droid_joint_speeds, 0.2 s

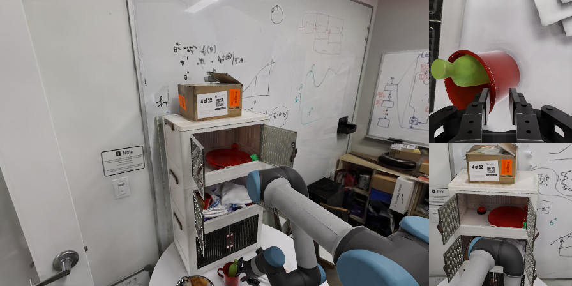R joints -191 2 109 -233 -76 69, 521 96 96, 55 14 -82, -80 -19 -57, 21. Camera -61 584 1008, 81 -49 -30, -52 -85 -2

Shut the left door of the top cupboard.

[0.01, -0.43, 0.58, -0.18, -0.07, 0.10, 0.75]
